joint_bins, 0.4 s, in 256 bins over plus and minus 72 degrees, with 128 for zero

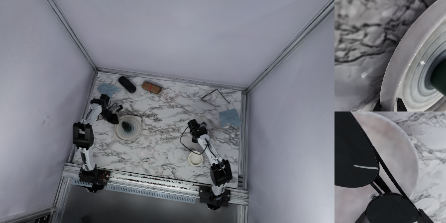R joints 30 112 86 -70 17 35, 322 -274 78, 7 -30 -95, -10 -95 30, 52. L joints 1 128 95 -71 26 27, 366 330 22, -21 -43 -88, -34 -81 48, 16. Camera 64 -65 1439, 29 4 -96, 15 -99 1

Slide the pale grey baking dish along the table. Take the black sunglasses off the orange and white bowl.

127 127 135 120 128 128 121 115 120 116 139 130 114 42
